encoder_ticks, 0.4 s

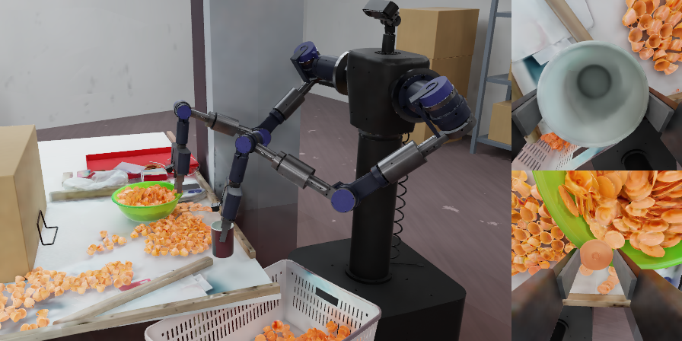R joints 143 -88 -68 -63 -14 106 -6, 646 -322 128, 13 1 -99, 0 -100 -1, 38. L joints 40 103 -65 -64 -7 101 -30, 591 106 128, 23 -7 -97, -27 -96 1, 78. Camera 1027 1612 913, -32 -88 -34, -94 34 0
3673,1048,1272,1336,1893,3250,1985,38,2499,3217,1307,1315,1971,3199,1711,78

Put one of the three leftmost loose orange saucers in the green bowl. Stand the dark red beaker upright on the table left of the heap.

3736,1113,1301,1516,1904,3112,1960,35,2535,3255,1389,1307,1969,3177,1626,75
